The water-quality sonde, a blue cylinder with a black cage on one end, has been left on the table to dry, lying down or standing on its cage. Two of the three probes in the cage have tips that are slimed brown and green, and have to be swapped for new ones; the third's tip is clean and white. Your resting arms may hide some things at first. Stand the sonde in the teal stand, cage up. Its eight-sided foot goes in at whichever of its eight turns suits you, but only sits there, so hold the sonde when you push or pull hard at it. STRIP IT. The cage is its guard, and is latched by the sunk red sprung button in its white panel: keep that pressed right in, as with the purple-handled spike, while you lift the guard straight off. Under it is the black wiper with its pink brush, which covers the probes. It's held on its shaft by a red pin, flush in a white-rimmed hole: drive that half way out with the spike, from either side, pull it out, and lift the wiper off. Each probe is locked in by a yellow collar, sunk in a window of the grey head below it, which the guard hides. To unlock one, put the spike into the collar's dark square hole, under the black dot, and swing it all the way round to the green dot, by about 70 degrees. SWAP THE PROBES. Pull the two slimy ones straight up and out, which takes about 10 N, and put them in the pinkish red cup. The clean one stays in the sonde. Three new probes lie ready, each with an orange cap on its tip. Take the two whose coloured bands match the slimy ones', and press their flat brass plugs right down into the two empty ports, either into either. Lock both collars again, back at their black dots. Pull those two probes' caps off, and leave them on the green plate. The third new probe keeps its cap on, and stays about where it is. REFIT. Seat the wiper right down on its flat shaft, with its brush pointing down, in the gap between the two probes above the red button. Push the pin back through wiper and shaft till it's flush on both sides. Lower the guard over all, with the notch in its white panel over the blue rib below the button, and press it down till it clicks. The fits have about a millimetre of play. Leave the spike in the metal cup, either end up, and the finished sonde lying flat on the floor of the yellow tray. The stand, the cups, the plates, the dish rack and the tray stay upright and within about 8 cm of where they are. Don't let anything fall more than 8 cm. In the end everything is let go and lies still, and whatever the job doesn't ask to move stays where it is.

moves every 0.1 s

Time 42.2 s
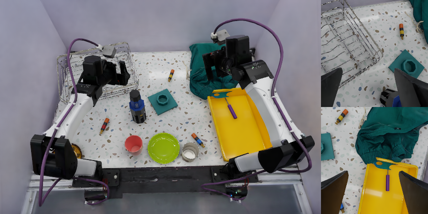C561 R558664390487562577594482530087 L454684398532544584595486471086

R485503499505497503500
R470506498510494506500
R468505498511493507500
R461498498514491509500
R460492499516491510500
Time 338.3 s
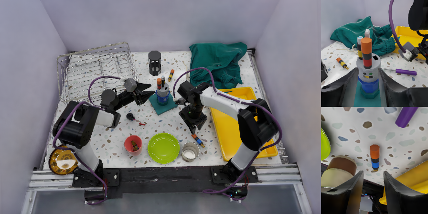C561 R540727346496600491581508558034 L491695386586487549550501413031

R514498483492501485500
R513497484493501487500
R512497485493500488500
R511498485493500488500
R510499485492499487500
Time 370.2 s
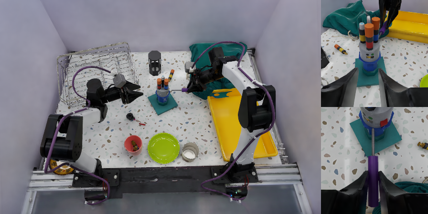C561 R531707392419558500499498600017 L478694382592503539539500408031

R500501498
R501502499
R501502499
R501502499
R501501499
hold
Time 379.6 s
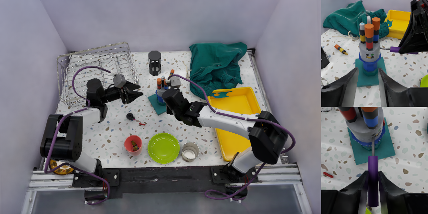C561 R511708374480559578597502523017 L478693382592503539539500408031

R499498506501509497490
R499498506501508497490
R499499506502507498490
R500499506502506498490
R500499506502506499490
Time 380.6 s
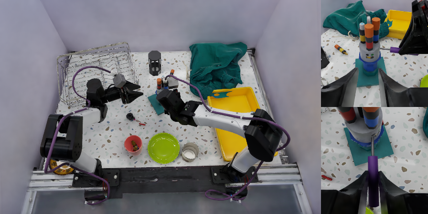C561 R510708374486559580598498518017 L478693382592503539539500408031

R500499506
R500499506
R500499506
R500498506
R500498505502494502490
R499497505502486502490
R504498502502485502490
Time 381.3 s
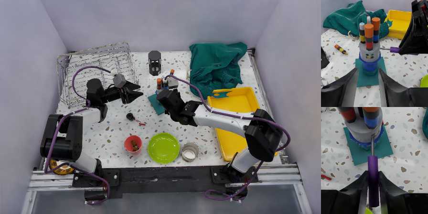C561 R510708374486559580598497519017 L478693382592503539539500408031

R507499498501486502490
R510500490500490500490
R514501482499493497490
R517494477499496497490
R520488473498498496490
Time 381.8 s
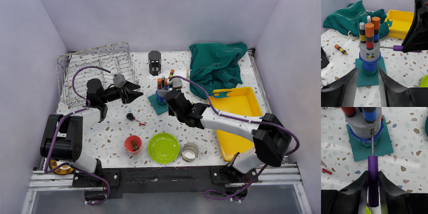C561 R513707371479559578597502525017 L478693382592503539539500408031

R523492476496505497490
R523497481495512499490
R525510489493518499490
R525517494493521499490
R524521497494522499490
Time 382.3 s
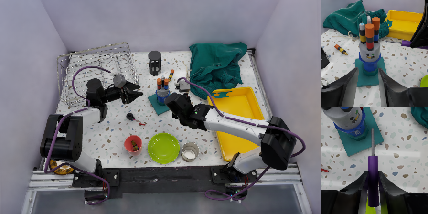C561 R519707367490562578599505509017 L478693382592503539539500408031

R525525497495523498490
R527525498497524497490
R528524499499525497490
R529523499501525497490
R530523499502525497490
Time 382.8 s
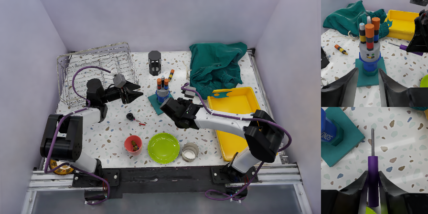C561 R526718367516564575597505476017 L478693382592503539539500408031

R530524499504524496490
R530525500506524495490
R527526500506519495490
R523524499505514495490
R519519498503509495490
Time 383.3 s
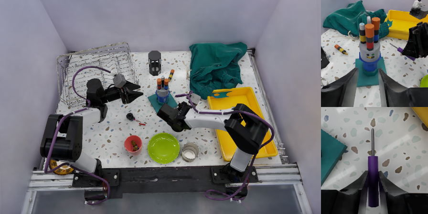C561 R531728369535559573587508452017 L478693382592503539539500408031

R517518496501505494490
R517518494498501493490
R516517492497499492490
R516515492496498492490
R515514493496498492490
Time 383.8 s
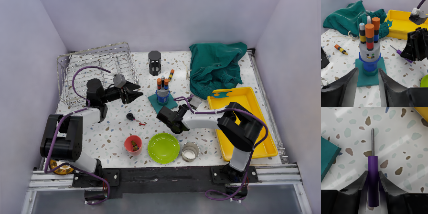C561 R533733369538558572585508449017 L478693382592503539539500408031

R515514492495497491490
R516515491495497491490
R516513491495497491490
R515510492495497491490
R514507492495497492490
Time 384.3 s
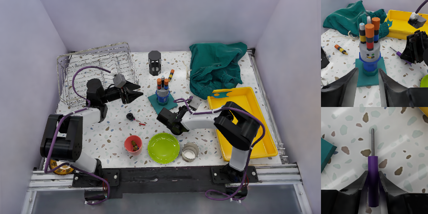C561 R533736369538558572586507449017 L478693382592503539539500408031

R514505493496497492490
R514505493496497492490
R514505492495497492490
R513504493496497492490
R510501496497498494490
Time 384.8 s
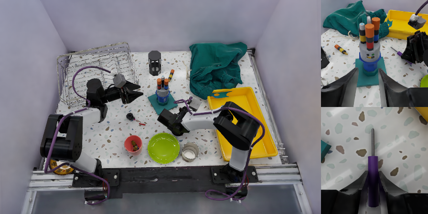C561 R535737368539558572587503450017 L478693382592503539539500408031

R508501496497499496490
R505501497497499498490
R503501497
R502500497
R501500497
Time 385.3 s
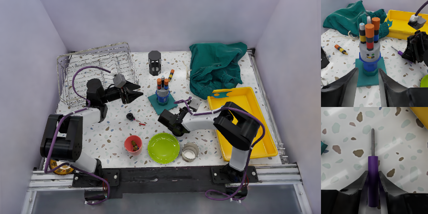C561 R536737367540557572587499452017 L478693382592503539539500408031

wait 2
R498500500
R497500500
R497500500
R497500501
R497500501
R498500501
R498500501
R498500501
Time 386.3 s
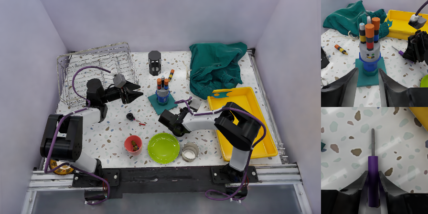C561 R537737366540558571588499452017 L478693382592503539539500408031

R498500501
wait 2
R499500500500501501523
R499500500500501500523
R499500501500500500521
R499499503
R499499503
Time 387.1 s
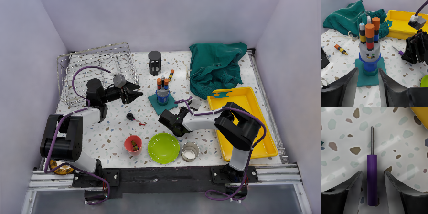C561 R537737366540559570588498452038 L478693382592503539539500408031

R499499503
R499499503
R502485498499499498500
R505471493495498496500
R506470492494498495500
R504468492489494499500
R504474490482491502500
R504474490478487505500
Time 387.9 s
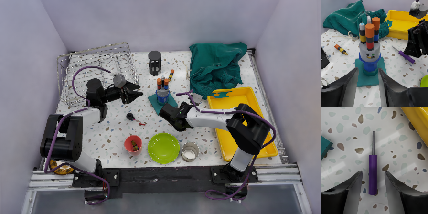C561 R536728365538564567589496454038 L478693382592503539539500408031

R501470491477484508500
R499467490479480510500
R499467489480476510500
R499468489484474511500
R498468490487472512500
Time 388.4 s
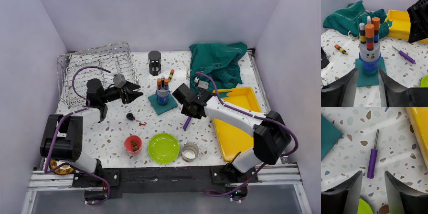C561 R537714366515582556596503471038 L478693382592503539539500408031

R497471491490473511500 L503506500495495501509
R495473492493474510500 L507512500490491501509
R494475493496475509500 L513520498484486502507
R494477494498476509500 L517524494480484502500
R495473495502475510500 L522529488477482504500
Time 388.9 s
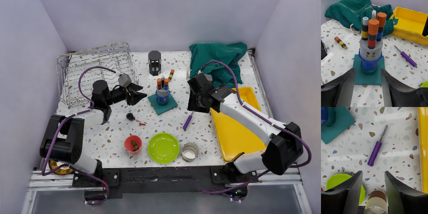C561 R538705365492586551599513493038 L482698383587509549549490414040

R495468497505474511500 L525532485476481505500
R494473497505478509500 L517526488481485505500
R493472499507477509500 L517528486482484507500
R492471499509476509500 L517529486483482509500
R493476500508480508500 L514522488486485507500
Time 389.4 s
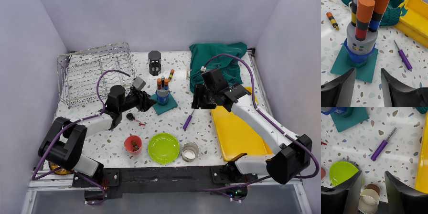C561 R540697364473582550596523514038 L493708378577527557563477426040

R494472501512480508500 L520521484488486509500
R492469501514478509500 L518519489489483510500
R491473502513480508500 L516513493492484509500
R492471504515480508500 L524512491494485510500
R491471504517479508500 L523517493495483512500
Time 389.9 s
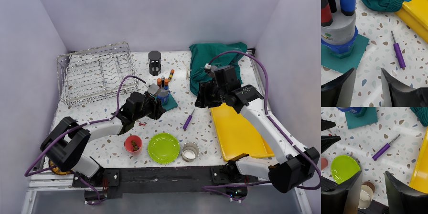C561 R541690363459576551591527532038 L502715371565543562575477438040

R491473505516481507500 L519517494496484512500
R492471505518481507500 L524517490498486513500
R491471504519480506500 L523516491500484514500
R491474504518481506500 L521512494501485512500
R492474504519482505500 L525515490502488513500
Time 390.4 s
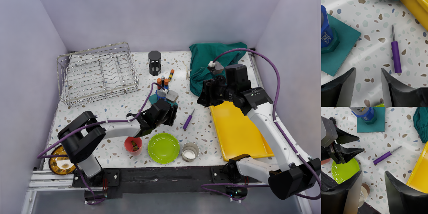C561 R542683364448566554584527548038 L514722367551554567584488447040

R491475503519481505500 L523516489503489513500
R492476503519482504500 L526516489504490513500
R493477503519482504500 L531513494502493509500
R492479502518484503500 L530509501500494506500
R492481502517485503500 L528504508499495503500
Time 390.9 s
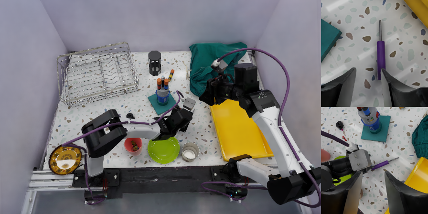C561 R542675364438555556575520563038 L528728363539560570588500452040

R492484501515486503500 L524502509499496502500
R493487502513488503500 L518503505499497502500
R493486502515487502500 L511501502499498501500
R493485501516486502500 L508498500500499500500
R494485500517486502500 L506496499501500498500
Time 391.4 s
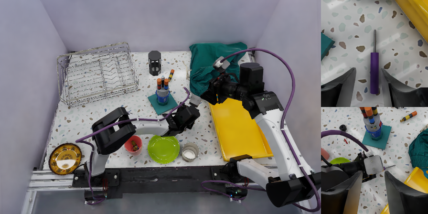C561 R542671365432547556568513572038 L533730366536561570589501454040

R494486500516487502500 L507494499
R495488500514489502500 L507495499
R496489501513490501500 L507495499
R498490501513491501500 L507495499
R498491501512492501500 L507495499
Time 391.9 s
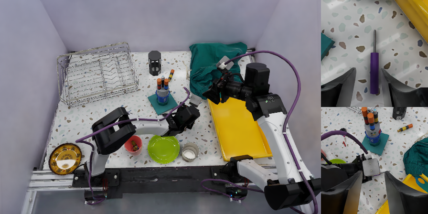C561 R544667365428541557564505577038 L533729366536561570589501454040

R496494501510493501500 L507495499
R494496501508493501500 L507495499
R493498501506494501500 L506495500
R494499501505494501500 L503496500
R494499501505495501500 L501499501
